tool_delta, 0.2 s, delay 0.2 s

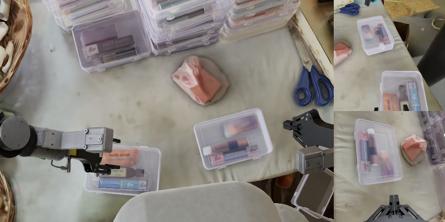R 263 1066 172, -63 70 34, -6 -48 88, 0. L -115 1068 110, 65 76 -4, -4 -1 -100, 49. Camera 1142, 0 98 19, 100 0 0

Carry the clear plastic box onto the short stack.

R483496509491499486500 L542492537507488490501
